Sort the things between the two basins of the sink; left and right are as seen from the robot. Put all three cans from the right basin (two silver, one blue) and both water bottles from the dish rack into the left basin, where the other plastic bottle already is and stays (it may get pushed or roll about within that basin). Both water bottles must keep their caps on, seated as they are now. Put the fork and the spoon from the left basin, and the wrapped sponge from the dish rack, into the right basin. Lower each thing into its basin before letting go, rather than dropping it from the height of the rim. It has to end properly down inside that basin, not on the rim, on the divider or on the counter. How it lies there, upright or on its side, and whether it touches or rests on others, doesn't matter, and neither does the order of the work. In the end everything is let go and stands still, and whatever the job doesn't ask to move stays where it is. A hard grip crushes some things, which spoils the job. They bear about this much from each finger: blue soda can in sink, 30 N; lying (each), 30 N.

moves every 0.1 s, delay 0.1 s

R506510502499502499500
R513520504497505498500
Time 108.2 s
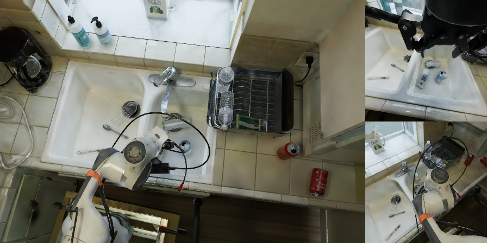C573 R474787315511595529401512501087e414700194

R521531507495509497500
R529539509492512496500
R533543511491512497500
R535542513490512497500
R538540515490511499500
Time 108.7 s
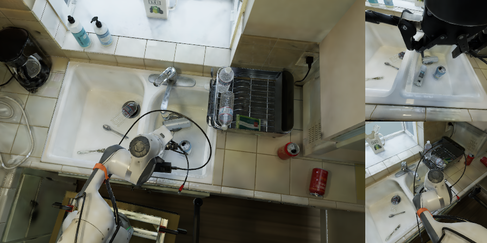C573 R480800316515597520401512511087e417697205

R540538516491510500500
R540538517493508501500
R540539516495507502500
R539540514497505504500
R537540513500504505500
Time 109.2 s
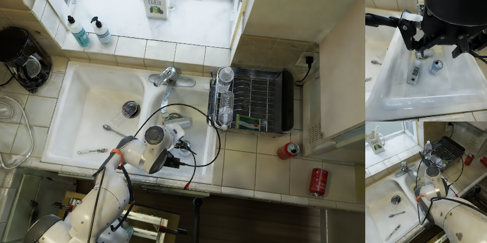C573 R491815319514599510403511520087e424694225

R529529511501502504500
R525527510502500503500
R520523509503499502500
R518521509504498502500
R515518508503498501500
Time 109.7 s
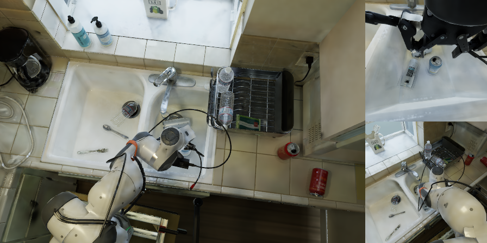C573 R498825320509599511403506523087e430695237

R513516507503498501500
R511513508
R509511508
R509510508
R508509507
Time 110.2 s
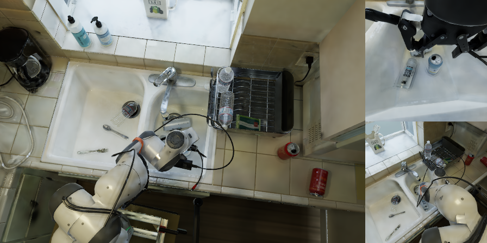C573 R500832320507599513403504522087e432697243

R508509507
R508509508
R507506508
R507504508
R506501507
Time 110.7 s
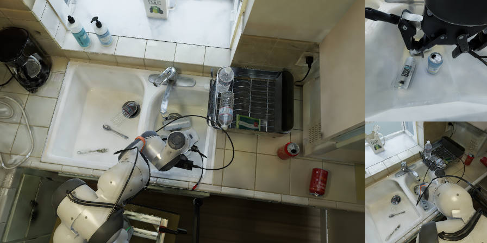C573 R501835320507599513403504522087e433698246

R505500507
R505499507
R505499507
R504499506
R502500504
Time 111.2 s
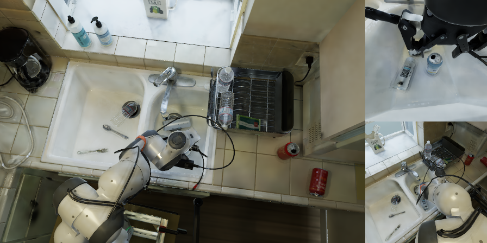C573 R502835321507599514402504522087e434698246

R501500502
hold
hold
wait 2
R500510501501500499500
R501520503
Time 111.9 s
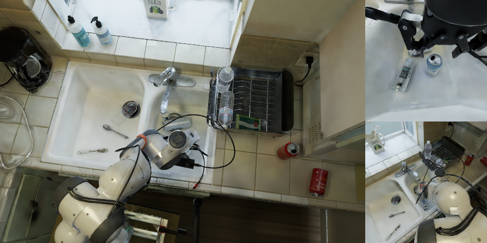C573 R502835322508599514402504521087e434699248

R501533504501499499500
R501542504501499498500
R501547505
R502548506
R503540505
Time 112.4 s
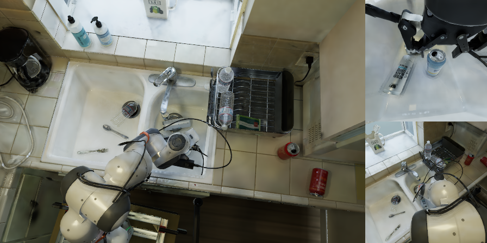C573 R502846324509598516402506521087e437703256

R505532506
R505519505
R504509504
R502502503501500501478
R501499503501500501478
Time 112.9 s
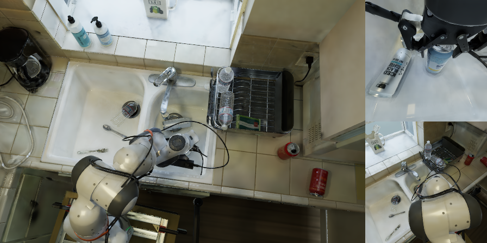C573 R503856325510598515402507520086e441708265

R500499502501500501481
R499499500500500501491
R498500499
R498500499
R498500499
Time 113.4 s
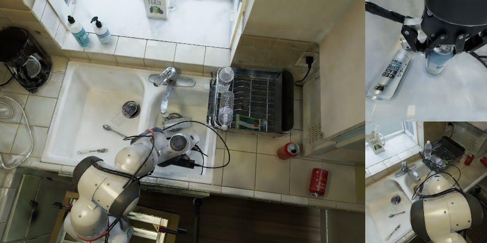C573 R504856326510598516402506520066e442708264

R498500499
R498500499
R498500499
R498500499
R497491498
R496481497
R492464497
R489448497501501501500
R484444497
R479447495502502502500
R481463492502502502500
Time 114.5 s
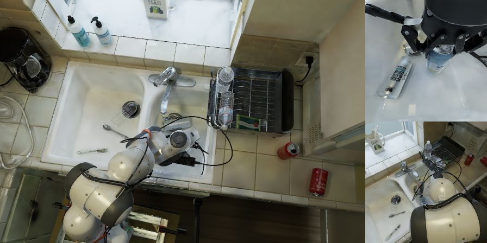C573 R503842327508598517402505519066e437703257

R484479491
R489491492
R492497493
R494499495
R495498496
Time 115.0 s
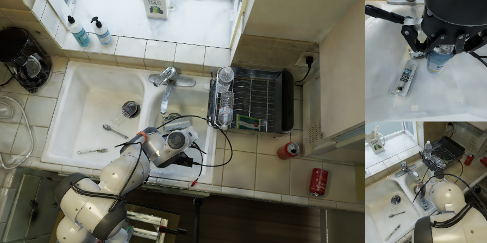C573 R500838326507598518402503520066e434700250

R496497497
R497496498
R499497498
R500498499
hold
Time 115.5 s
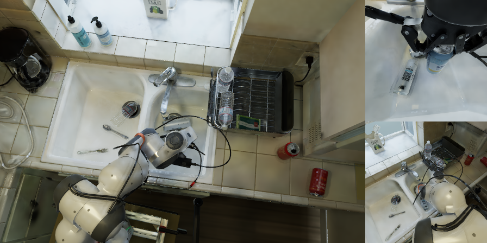C573 R499837325507598518402503521066e434699249

hold
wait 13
R495491502
R490480502501499501500
R477462504502500503500
R466445505503500505500
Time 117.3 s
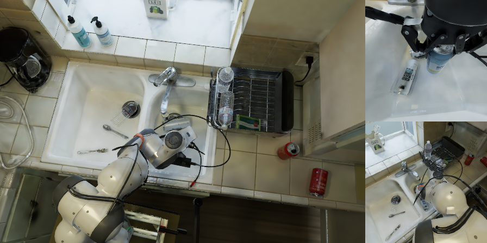C573 R498835326508598518402504520066e432698245

R454433505504501506500
R446428505504501506500
R444434504503501505500
R445443503502500504500
R450454504501500503500
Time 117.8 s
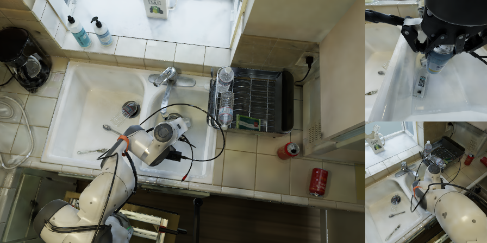C573 R484814331503598521402499520066e426694231

R455462504
R458468507
R459472509
R459475513498501502500
R459476516
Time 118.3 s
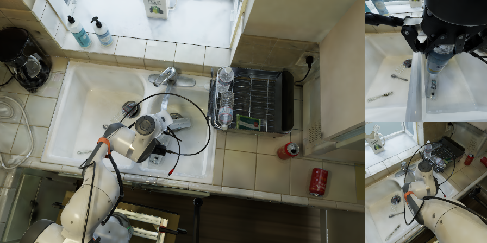C573 R467801336501597522402497520066e420694221

R460479521
R461482524
R461487526498500502500
R462492528497500502500
R463498530497500502500
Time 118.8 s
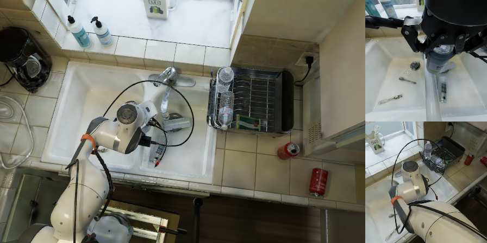C573 R452796344500597522402496520066e419694222

R464502533496501502500
R464507535496501502500
R465510536496501502500
R467514537497501502500
R468516537497501502500
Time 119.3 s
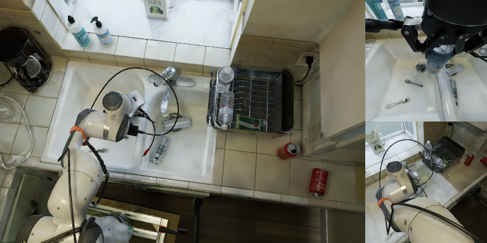C573 R438798355499598520402495520066e419694231

R470520538
R472522539
R474526540
R475529539
R477531539
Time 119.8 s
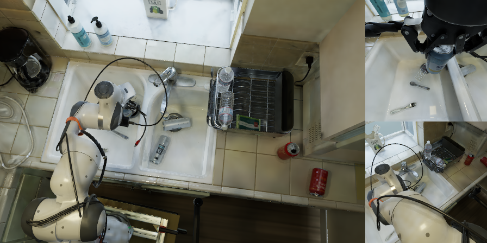C573 R427806365498598518402495520066e420696244

R478533538500500499500
R479534538
R480535538
R480536538
R481537537
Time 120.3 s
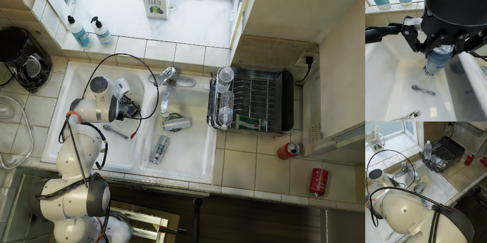C573 R420819375499599517402496520066e420701259

R482537537501501499500
R482538537
R483538538
R484538538502501499500
R485539538
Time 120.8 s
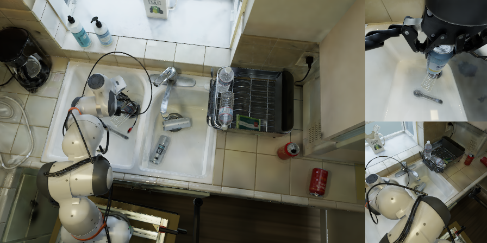C573 R413831384500599517402497519066e419708271

R486539537502501498500
R487540537502501498500
R488541537502501498500
R489542536502501498500
R491542534502501498500
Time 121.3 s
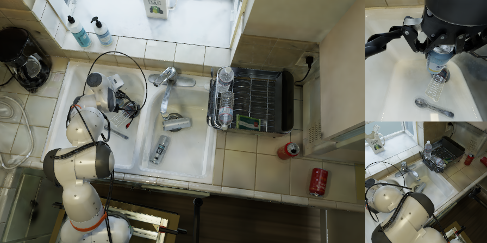C573 R408846393502598518402498519066e417718283

R494531528502501498500
R496528525502501499500
R497525522502501499500
R498523520502501499500
R499520517502501499500
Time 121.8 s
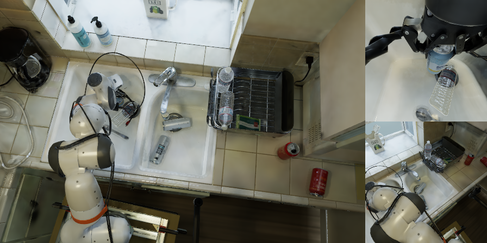C573 R405858399503598518402500519066e414728292

R499517515502501499500
R500515513
R501512512
R501511511
R501510511
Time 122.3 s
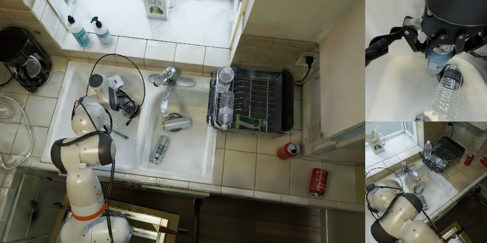C573 R404864401504598518402500519066e414733295

R501510511
R501510510
R501507509
R501505509
R501502508
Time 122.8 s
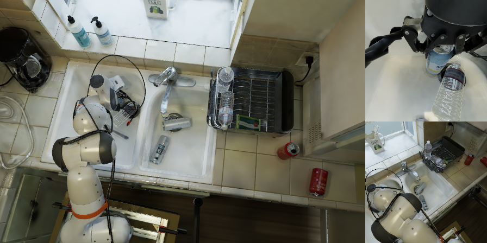C573 R404867402504598518402500519066e413735296

R501501508
R501500508
R501500508
R501501506
R500501504
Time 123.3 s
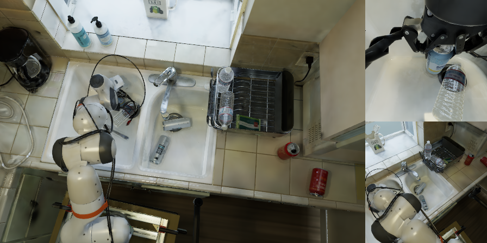C573 R405867404504598519402500520066e413736297

R500501502
hold
hold
hold
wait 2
R500499499500500500516
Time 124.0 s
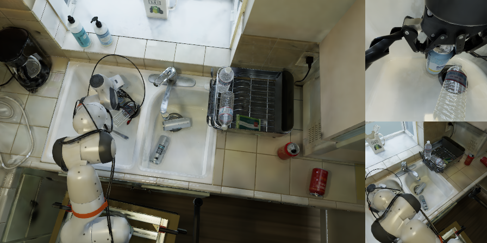C573 R405868404504598520402500520066e413737297

R500499499500500500516
R500499499500500500514
hold
hold
hold
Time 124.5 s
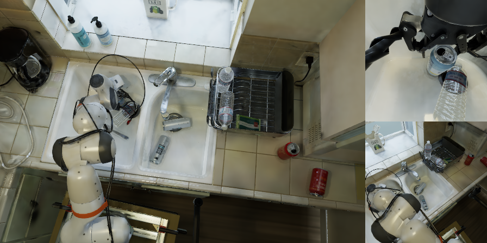C573 R405868404504598520402500520082e413737297

hold
hold
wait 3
R500489497
R500477495
R500457489500500501500
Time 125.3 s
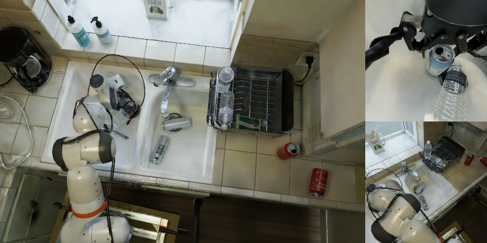C573 R405866405504598521402500520082e413734296

R500441481500500502500
R503430467499501504500
R505426454498501506500
R504446456496500506494
R508454451496499506494
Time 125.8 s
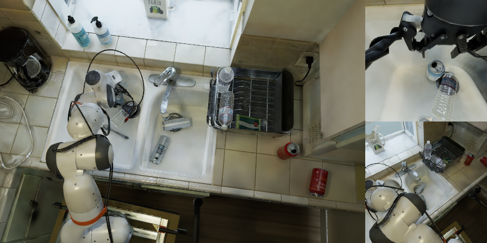C573 R406847403503597525402497522082e414724288

R511460448496499507494
R514464448496499507500
R517464448497499507500
R519466450497499506500
R520468450497498505500
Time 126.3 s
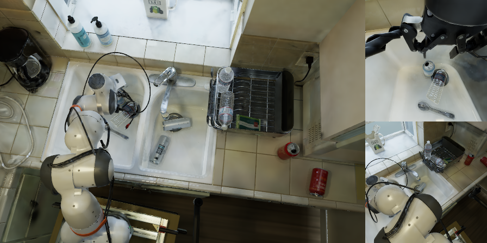C573 R413831390497597525403491525076e419710273

R521471451497499505500
R522473452498499504500
R523475452498499504500
R524477453498499504500
R524478453498499504500
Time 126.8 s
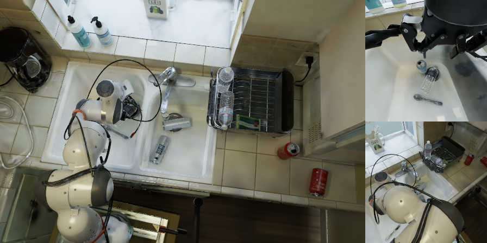C573 R424822378495597526404488527076e421702260

R525480453499499504500
R526482453499500504500
R527483453499500503500
R527485453499500503500
R527487453500500503500
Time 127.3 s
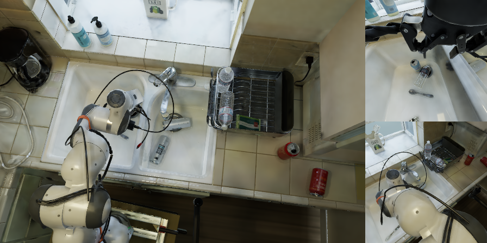C573 R436816366495596527406486530076e422697248

R527489454500500504500
R527491454500500504500
R528494455499500505500
R528496457499500505500
R528498459499499506500
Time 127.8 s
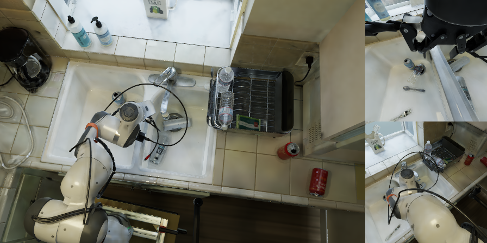C573 R448814354494596527407484534076e422695238

R528500461499499507500
R528503463498499508500
R529506465498499508500
R528510468497499509500
R527514471497498509500
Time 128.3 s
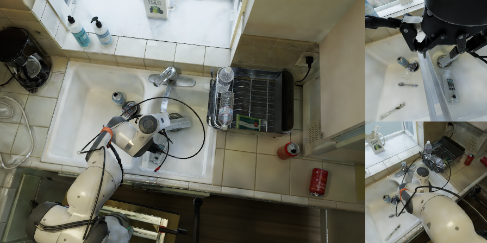C573 R462816341489596525409480537076e423694234

R526520474496497510500
R525526478496497510500
R522533483495497510500
R520537488495496510500
R515541492495496510500
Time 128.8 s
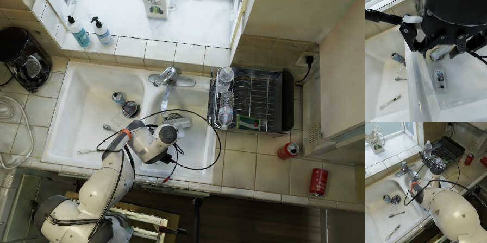C573 R473825329481596519412475539076e428695238

R512543495495495509500
R508532499497496508500
R504530502498496507500
R501526504499496507500
R500524504499497506500
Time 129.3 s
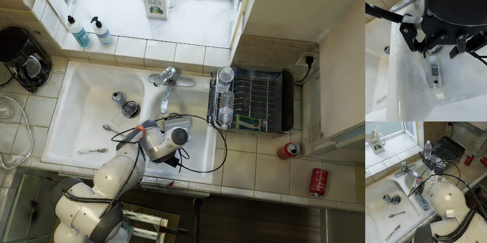C573 R476838326476596513412473539076e432698248

R500520504499497506500
R499517505500497505500
R498515506501497505500
R497512507502498504500
R497511507502498504500
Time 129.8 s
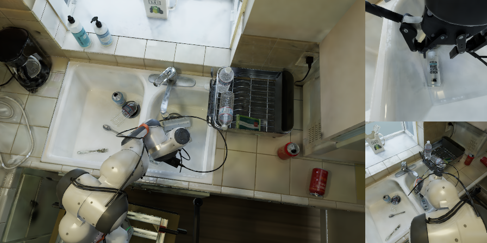C573 R476845325473596510412472539076e435701254

R497511508502498504500
R497511508502498503500
R497512509502498503500
R497509509503498503500
R499506509503498503500
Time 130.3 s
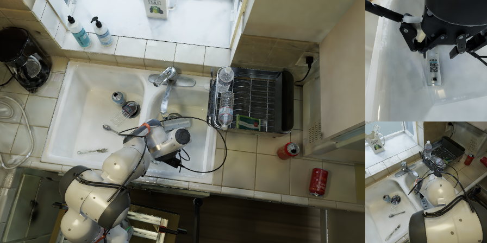C573 R475848324472596509413471539076e436702257

R500504509503498502500
R500502509503498502500
R500502508503498502500
R499502508503498502500
R500502506503499502500
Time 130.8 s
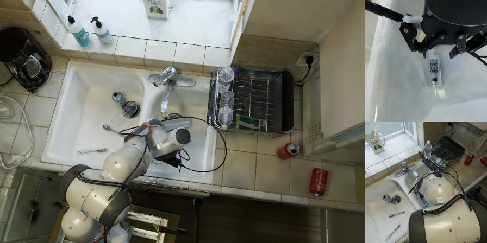C573 R475849326471595510413470538076e436703258

R500502504
R500501502
hold
hold
hold
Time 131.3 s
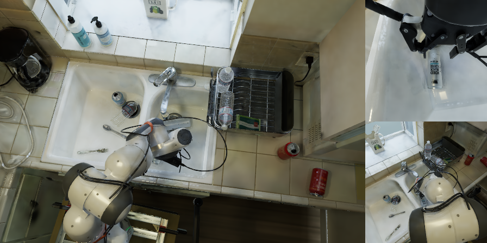C573 R475849327470595511413468537076e437704259

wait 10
R496509500
R493518501499499500500
R490531502
R488541502
R489548504
R492551505500498497500
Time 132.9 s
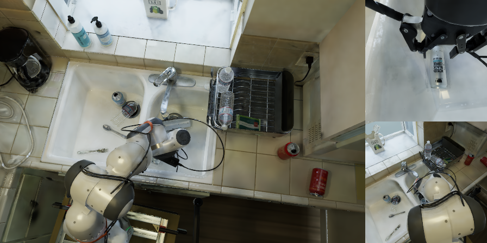C573 R470856327467594510414465537076e438706263

R495545505500498497500
R499538505500499497500
R504526505500499496500
R507516505501499496500
R509510504501500496481
